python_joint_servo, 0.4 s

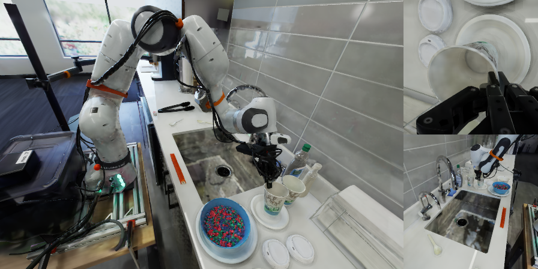R joints 0 27 -25 -116 -33 148 6, 563 -318 110, -1 -50 -87, 1 87 -50, 7. Camera 123 -609 634, 33 75 -57, 93 -36 7
arm.servo_j([0.000, 0.476, -0.429, -2.020, -0.571, 2.577, 0.106])
arm.gripper.move(0.007)

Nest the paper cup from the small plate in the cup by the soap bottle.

arm.servo_j([0.044, 0.421, -0.464, -2.036, -0.626, 2.533, 0.144])
